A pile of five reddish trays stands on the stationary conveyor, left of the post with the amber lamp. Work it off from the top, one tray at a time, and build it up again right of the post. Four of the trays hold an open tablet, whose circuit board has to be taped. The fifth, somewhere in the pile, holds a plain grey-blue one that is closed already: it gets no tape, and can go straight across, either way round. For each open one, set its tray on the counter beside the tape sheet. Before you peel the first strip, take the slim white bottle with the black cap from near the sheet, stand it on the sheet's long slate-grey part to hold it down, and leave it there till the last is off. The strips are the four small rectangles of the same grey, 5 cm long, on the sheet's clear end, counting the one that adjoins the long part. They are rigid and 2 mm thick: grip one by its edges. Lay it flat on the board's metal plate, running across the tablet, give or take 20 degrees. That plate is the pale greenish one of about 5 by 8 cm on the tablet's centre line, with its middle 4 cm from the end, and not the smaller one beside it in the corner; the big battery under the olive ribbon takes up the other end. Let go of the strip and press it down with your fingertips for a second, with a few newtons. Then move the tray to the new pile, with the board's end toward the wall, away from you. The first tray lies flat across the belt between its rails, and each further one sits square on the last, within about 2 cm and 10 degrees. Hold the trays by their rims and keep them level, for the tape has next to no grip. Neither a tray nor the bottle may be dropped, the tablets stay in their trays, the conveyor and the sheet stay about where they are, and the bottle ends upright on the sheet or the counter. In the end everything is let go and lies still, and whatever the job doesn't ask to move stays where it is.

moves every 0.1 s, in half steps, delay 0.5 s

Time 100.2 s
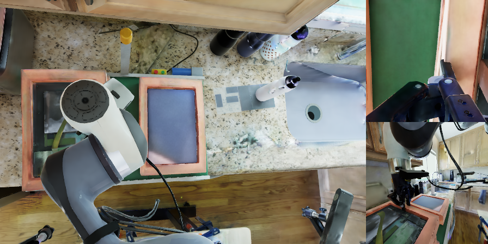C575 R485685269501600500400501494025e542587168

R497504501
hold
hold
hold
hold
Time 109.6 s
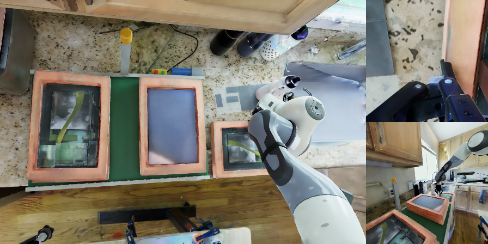C575 R626727278500600500503500400025e581603185

R497500501500502500511
hold
R496498507
R496500507
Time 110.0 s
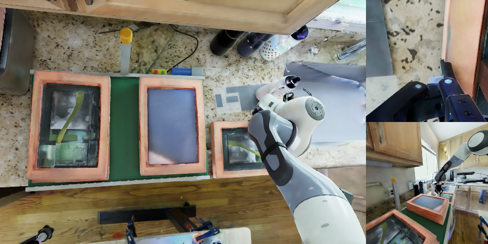C575 R626727278500600500503500400025e581603185

R496500507
R498500506
R500500504
R502500504
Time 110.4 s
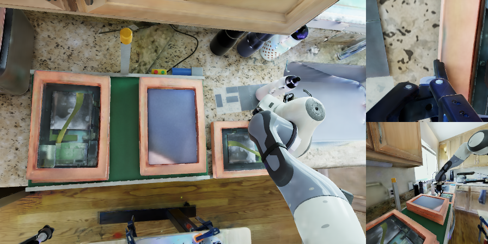C575 R627727277500600499503499400035e581602184

R502500504
R502480504
R502460504
R494444506502512501500
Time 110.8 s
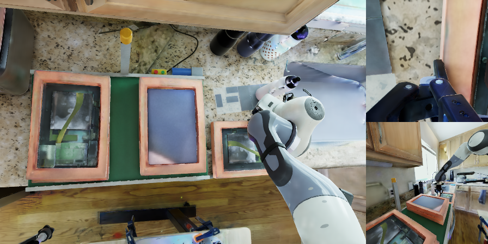C575 R626726277500600500503500400035e581602184

R483432508501524503500
R471448512501536503537
R461470516500544504537
R456490517500548504536
R456504517501552506522
R459506516501552506509
R460506515501552506500
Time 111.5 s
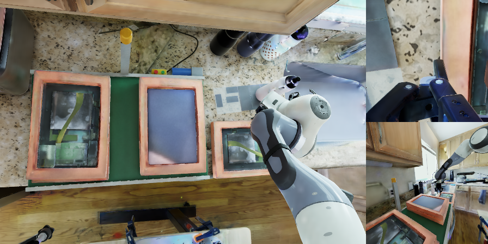C575 R626719278502600500495500400036e579600182

R460504515501552506500
R461504516501554506500
R463504521501554506500
R466504528501554506500
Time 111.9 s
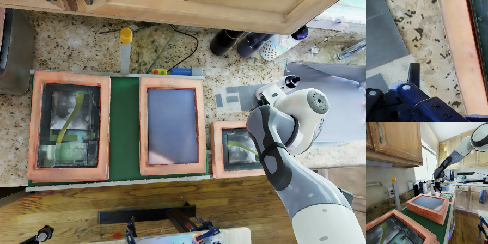C575 R620716280502600500471501404073e576598182

R471502538502552504500
R476502549502552504500
R482504562501552506500
R487508572501552506500
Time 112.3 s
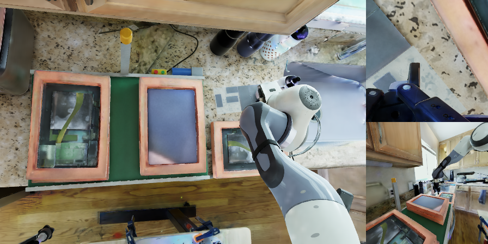C575 R615716282502600499449501414073e574598183

R495514587501552506500
R500518597501554506500
R505520608500552507500
R510520615500552507500
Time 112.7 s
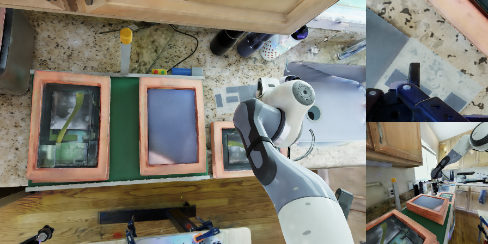C575 R610715286503600500425502434073e571599185

R507520593500536507500
R509544586501530506500
R507562578501528506500
R505566570500526504500
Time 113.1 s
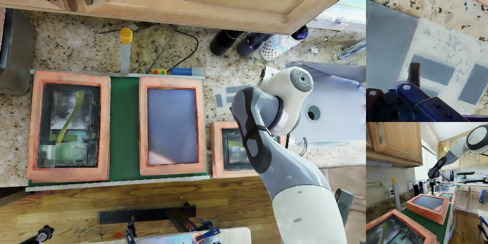C575 R609714295503600500410503457073e570603191

R503572554500518504500
R501568539501510506500
R500562526501504506500
R500552522501502506500
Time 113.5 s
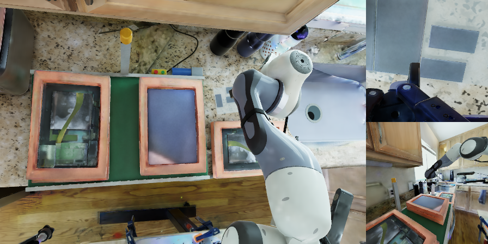C575 R610716307503600500403502477073e571613199

R500542522504502505500
R500536522504502505500
R499534521504502505500
R499534521504502505500
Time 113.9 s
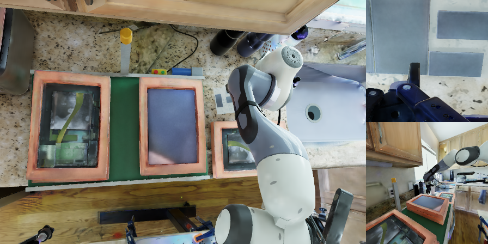C575 R611725312502600499401502485073e572621204

R499536521505502503500
R499538521505502503500
R500534519505502503500
R498528518
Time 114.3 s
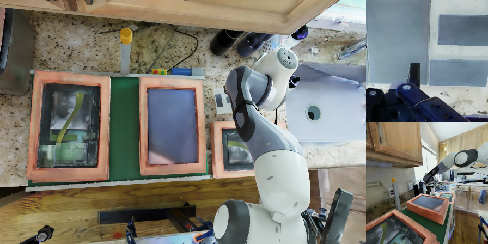C575 R611729312502600498401502485073e573624206

R498522518
R498518518
R498516518
R500516514
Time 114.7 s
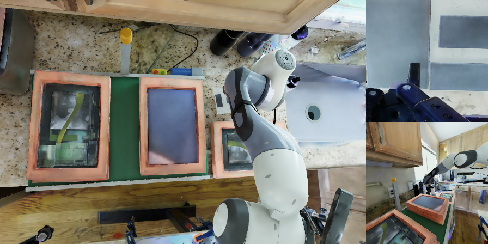C575 R611732312502600498401502486073e573625206

R502512511
R502508508
R502502504
hold
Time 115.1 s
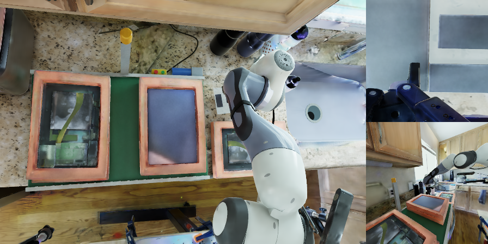C575 R611733313502600499401501486073e573626207

hold
R499498497
R498498496
R498498496
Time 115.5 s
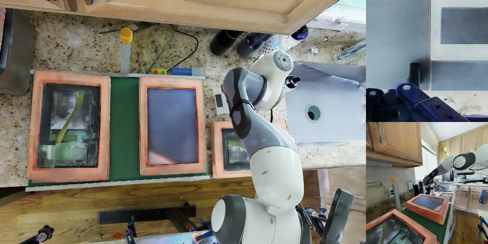C575 R611735315501600500401501488073e573628208

R498498496
R498498496
R498498496
R498498496
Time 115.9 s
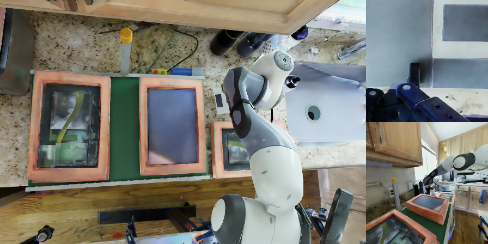C575 R611735315501600500401501487073e573629208

R498498496499500502460
R499498497499500502460
R499498497499500502460
R502506494497500501460
R502506494497500501460
R502506494497500501460
R502506494497500501460
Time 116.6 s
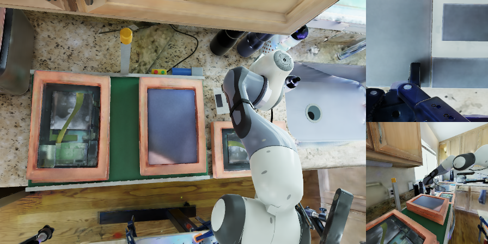C575 R611735315500600501401500487063e573629208

R502506494
R502506494
R503506495
R503506495
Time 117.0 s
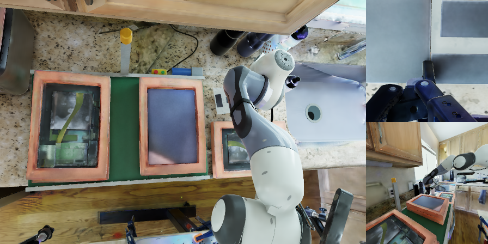C575 R610734315500600501401500487053e573628208

R502492497
R502476497
R501444498
R502412501
R502394478504512498490
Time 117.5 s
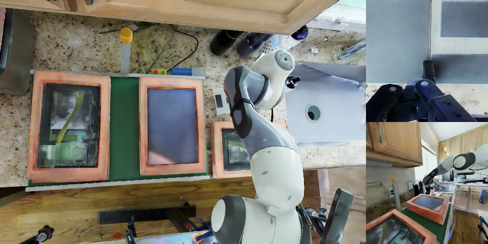C575 R610734315500600500401500486053e573628208

R500388452504526498490
R496414421504540498490
R489442398503548499490
R485466412504540498490
